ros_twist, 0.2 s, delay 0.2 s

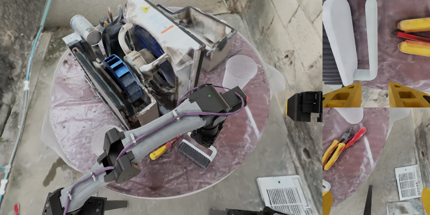R 276 -352 306, 47 -1 -88, 2 -100 2, 93. L 249 -132 100, -6 -15 -99, 86 -51 2, 23. Camera 49 -21 736, 43 8 -90, 8 -100 -5

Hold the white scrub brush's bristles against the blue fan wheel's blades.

right_twist: {linear: {x: 0.000, y: 0.000, z: 0.000}, angular: {x: 0.00, y: 0.00, z: 0.00}}
right_gripper: {position: 0.093}
left_twist: {linear: {x: 0.008, y: -0.054, z: -0.071}, angular: {x: -0.14, y: -0.08, z: 0.01}}
left_gripper: {position: 0.023}
